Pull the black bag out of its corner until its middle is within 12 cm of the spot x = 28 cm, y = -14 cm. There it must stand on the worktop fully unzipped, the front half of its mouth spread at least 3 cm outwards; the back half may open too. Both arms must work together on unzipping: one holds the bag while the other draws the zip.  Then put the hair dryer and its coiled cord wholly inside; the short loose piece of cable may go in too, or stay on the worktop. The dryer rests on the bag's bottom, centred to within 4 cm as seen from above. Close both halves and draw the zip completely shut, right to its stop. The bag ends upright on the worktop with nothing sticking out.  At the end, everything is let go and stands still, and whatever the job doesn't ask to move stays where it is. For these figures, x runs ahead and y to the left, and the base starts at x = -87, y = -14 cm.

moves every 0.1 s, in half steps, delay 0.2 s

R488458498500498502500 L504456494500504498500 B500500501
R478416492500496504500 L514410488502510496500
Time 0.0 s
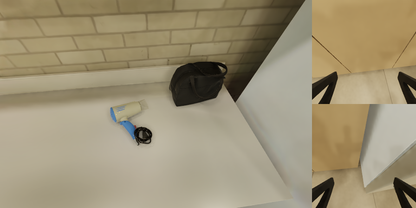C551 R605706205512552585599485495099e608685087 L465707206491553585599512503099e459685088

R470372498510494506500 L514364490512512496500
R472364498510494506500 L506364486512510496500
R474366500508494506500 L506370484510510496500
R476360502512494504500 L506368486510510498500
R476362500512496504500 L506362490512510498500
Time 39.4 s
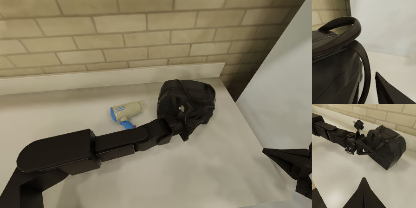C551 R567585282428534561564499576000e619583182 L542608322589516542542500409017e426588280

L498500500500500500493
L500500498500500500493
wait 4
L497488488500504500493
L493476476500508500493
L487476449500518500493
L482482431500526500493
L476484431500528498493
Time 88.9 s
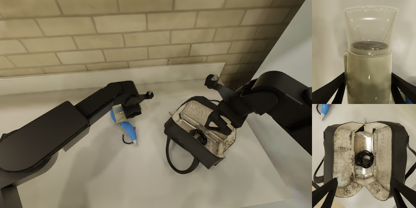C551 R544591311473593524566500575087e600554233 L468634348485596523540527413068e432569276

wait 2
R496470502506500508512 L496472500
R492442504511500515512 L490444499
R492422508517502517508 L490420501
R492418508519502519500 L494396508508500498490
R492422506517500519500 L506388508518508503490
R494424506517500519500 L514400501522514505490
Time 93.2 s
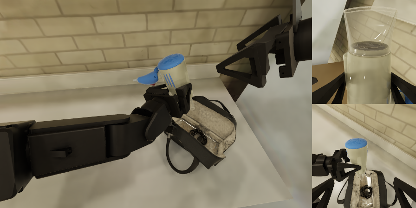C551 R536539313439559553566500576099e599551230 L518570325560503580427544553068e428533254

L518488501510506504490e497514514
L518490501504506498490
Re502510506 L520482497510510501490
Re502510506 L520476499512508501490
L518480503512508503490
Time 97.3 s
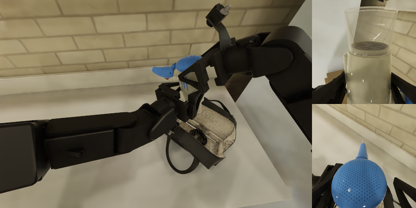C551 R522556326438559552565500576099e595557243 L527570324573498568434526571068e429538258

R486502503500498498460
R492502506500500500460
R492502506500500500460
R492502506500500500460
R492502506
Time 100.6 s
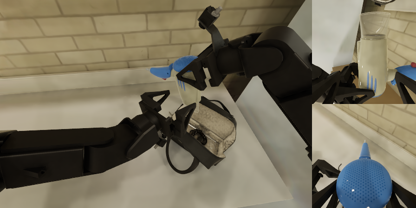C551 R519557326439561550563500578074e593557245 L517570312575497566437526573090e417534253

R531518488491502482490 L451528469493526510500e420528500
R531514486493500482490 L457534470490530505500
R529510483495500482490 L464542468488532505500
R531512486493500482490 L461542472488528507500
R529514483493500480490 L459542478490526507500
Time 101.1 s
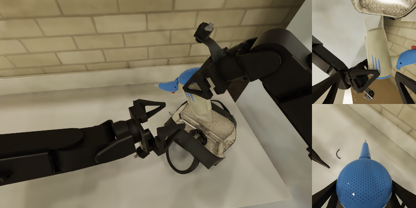C551 R524565323449575542561497579074e593556244 L511572300591504542459524588090e402538252

R527514485493500482490e495474482 L459540478490528507500e447548511
R527514485493498482490e493470480 L459540484490528507500e451552516
R527520485493498484490 L461528488490526503500
R521528489495498486490 L465520486492526504500
R517544489497498490490 L476512497450506499460
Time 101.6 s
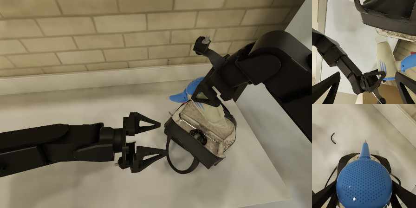C551 R531571320463586535559493580074e593553242 L504582289598514510486528595090e392546254

R511558489496496494490e509500486 L485508517406482499460
R507572488496494496490e511504489 L488514507398482503474
R509576488496494494490 L490516497394482501495e482512497
R503566486500492498490 L490516493396484503500e480512497
R503576490498494498490 L493506490398486499500
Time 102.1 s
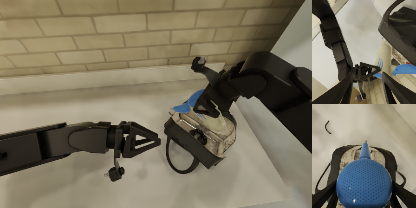C551 R533583319466588532557492582074e594553241 L501582289599515502487582556048e389549255

R503584488496494498490 L494506494398486499500
R503580488496492498490 L494506494396486499500
R505566486498494498490 L494502498398484499500
R507556484498496498490 L494498502400482499500
R509542480 L493496510398480499500
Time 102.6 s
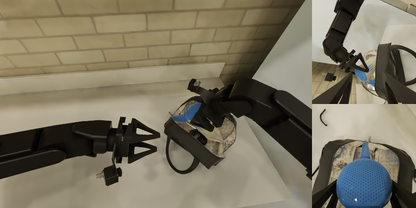C551 R534597318465588532554491584074e598559241 L501584287599516501485594469049e388549254

R511530481 L493498510400482499500
R509522482 L493500510400482499500
R507524484 L491506512398482499500
R503524490 L492544498442490501500
R502526492 L493574484486496503500
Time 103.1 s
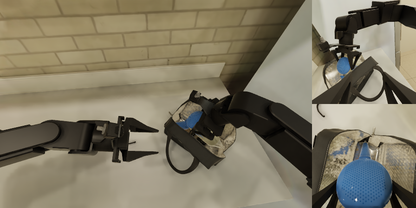C551 R536606315465588531552491585074e601563239 L501581287599514501499516401049e388550255

R502522494 L496580468490500501500
R504516494 L498580456492504502500e489544519
R504514494 L496578460494502502500e487550521
R504514494 L494570464492502500500
R504514494 L500562464492504500500
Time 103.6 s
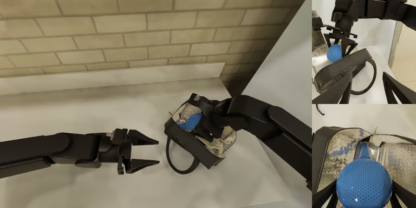C551 R536608314465588531552491585074e601563239 L501592284599516503502503400049e388554257

R504514494 L506560470
R502514494 L507562472492502502500
R502512496 L507548474492502502500e503538518
R502512496 L511538477494502502500e505536518
R500512496 L513532481
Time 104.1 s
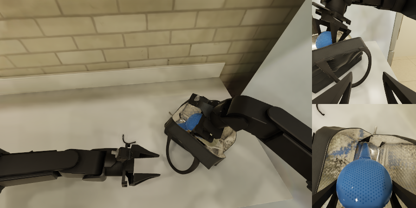C551 R536608314464588532552490585074e601564238 L502606279599516503503502400049e388562262

R500510498 L515526479496504500500
R500510496 L513524481496504500500
R500510496 L509522484
R500508498 L509522484
R500508498 L509524484
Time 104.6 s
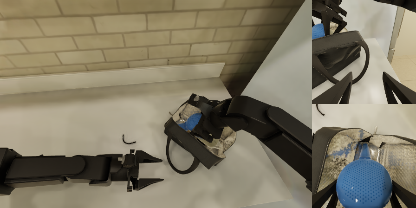C551 R536608314464588532552490585074e601564239 L505612277599516504504502400049e390567265

R500508498 L509526482496504500500e505528512
R500508498 L507522484e501528510
R500508498 L505516486494502500500
R500508498 L503504488
R500508498 L501504488
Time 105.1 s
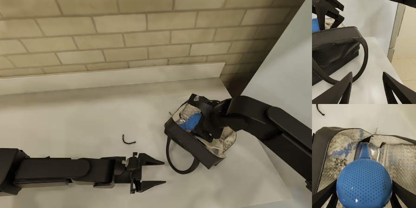C551 R535608314464588532552490585074e601564239 L506615277599516504504501400049e391570267

R500508498 L501504488
R500508498 L501504488
R500508498 L500504492
R500508498 L500504494
R500508498 L500504498
R500508498
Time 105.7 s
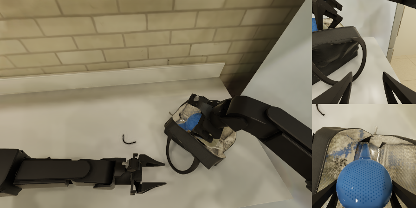C551 R535608314464588532552490585074e601564239 L506615276599516503503501400049e391571267

R500508496
R502508498
R500508498
R500508498
R500508498 L522504505
R500508498 L544508508
R500508498 L555512511500502500491
R500508498 L549510519500498500491
R500508498 L529504522502496500494
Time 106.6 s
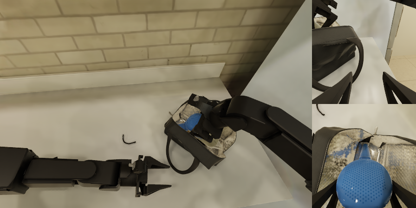C551 R535608315464588531552491585074e601564239 L512617274599516501501499400048e396572270

R500508498 L523502515
R500508498 L523502515
R500508498 L525504513
R500508498 L515502511
R502508498 L511502513
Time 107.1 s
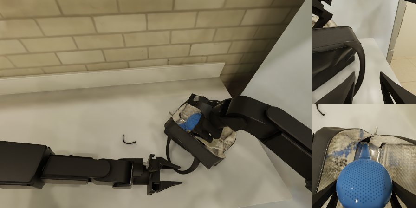C551 R535608314464588532552491585074e601564239 L520618275599516501501500400040e404573273

R500508498 L513502515
R502508498 L517504513
R500508498 L515502511
R502508498 L515502513
R500508498 L511500513
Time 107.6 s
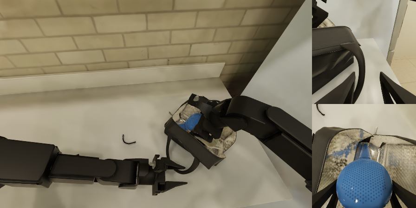C551 R535608315464588532552491585074e601564239 L523619275599516501501500400040e407574274

R502508498 L505502512
R500508498 L501500512
R502508498 L499500514500496498460
R502508498 L499500512500496498460
R502508498 L499500510500498500475
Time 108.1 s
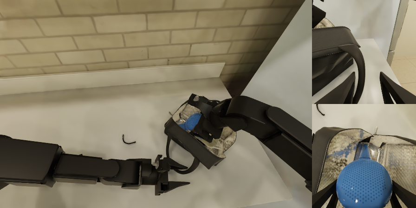C551 R535608314464588531552491585074e601564239 L525619275599516501501500400032e409574275

R502506498 L498502502500500500492
R502506498 L498502502500500500492
R502506498 L498502502500500500492
R502506498
R502506498
R502506498
R502506498
R502506498
R502506498
R502506498
R502506498
R502506498
R502506498
R502506498
R502506498
R502506498
R502506498498500500515
R502506498498500500515
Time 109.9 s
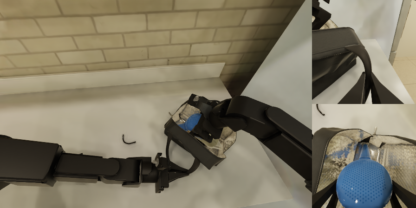C551 R535609314464588531552491585074e601564239 L525619277599516502502500400008e409575275

R502506498498500500514
R496486504
R494478506
R496484504
R496484504
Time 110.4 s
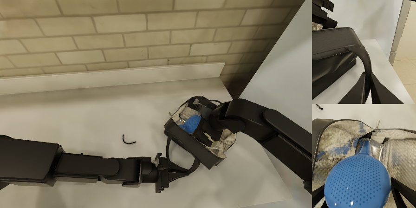C551 R536612314465589529552493585087e601565239 L525618277599516502502500400008e409575275

R496486504
R496492504
R508472494
R519448485
R523430485
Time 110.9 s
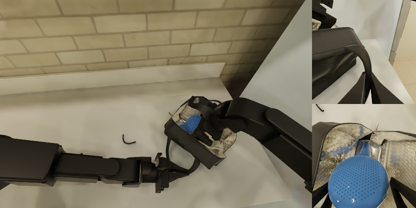C551 R536610313465589529551492585087e602564238 L525618277599516502502500400008e409575275

R533434488502506502500
R530444496500516508500
R522446503497524512500
R521454511497528512460
R521460521497528514460
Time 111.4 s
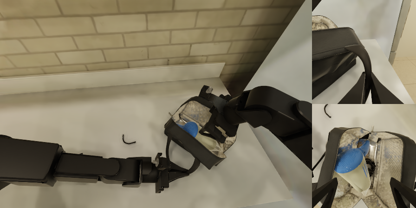C551 R540596310465588531556494583087e603561233 L525618277599516502502500400008e409575275

R526478535499518512460
R533490552502512506460
R539500562502510506462
R532510568502506504478
R532526570500508502500e478498537
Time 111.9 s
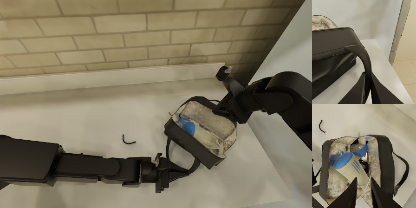C551 R547587317462585537569500572012e603560232 L525618277599516502502500400008e409575275

R534534570500510504500
R531538554498508502500
R529556548498508500500
R525564547500508500500
R520564541496506500500
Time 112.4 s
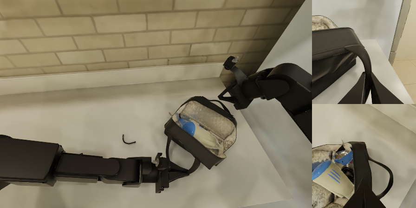C551 R554589330460582541572500569000e600560238 L525618277599516502502500400008e409575275

R513574525494504500500
R505580516
R496576496
R491562483494498498500
R476522469
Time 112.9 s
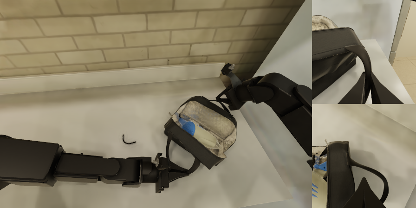C551 R558603339461580545575500566000e599564243 L525618277599516502502500400008e409575275

R474500459
R463484450e517506475
R459480448496494498500e515504477
R470498466496494500500
R485512481496494498500
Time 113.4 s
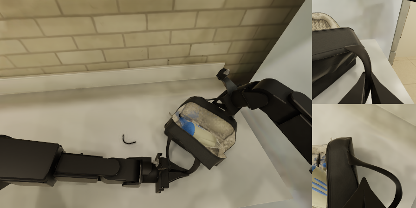C551 R553601333462581545576499565000e601565240 L525618277599516502502500400008e409575275

R506518506 L504484504
R521520523 L505466510
R521534521 L509456519
R505544510496504500500 L513450527
R483534487 L520448535506496498493
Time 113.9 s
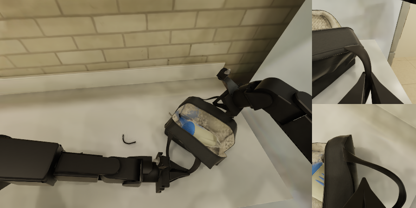C551 R554600332461581544574499567000e602565239 L525617277599517501501498400008e409574275

R477522475 L524450539506496498494
R479516475 L518462529506498498494
R475512473496496498500 L515466527506498498494
R477510475 L515470521
R475510475498494498500 L515468523
